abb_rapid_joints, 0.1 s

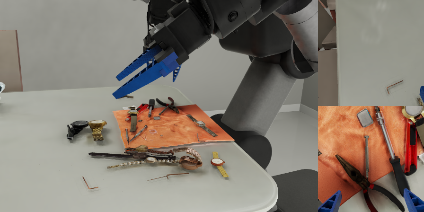R joints -65 -50 77 -135 120 -88 142, 208 -95 110, 4 3 -100, 76 -65 1, 64. L joints -6 19 29 -124 -134 -80 -67, 434 325 209, 78 -21 -59, -26 -97 0, 101. Camera 542 779 324, -33 -89 -31, -94 34 0
T_ROB_R: MoveAbsJ [-65.4,-49.9,76.9,-135.1,120.4,-87.6,142.2], vmax, fine, tool0;
T_ROB_R: g_MoveTo 64.3;
T_ROB_L: MoveAbsJ [-5.6,18.9,29.1,-124.3,-133.6,-80.2,-67.0], vmax, fine, tool0;
T_ROB_L: g_MoveTo 101.0;

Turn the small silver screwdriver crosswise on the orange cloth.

T_ROB_R: MoveAbsJ [-70.7,-48.6,81.6,-133.8,118.1,-84.7,144.4], vmax, fine, tool0;
T_ROB_R: g_MoveTo 63.9;
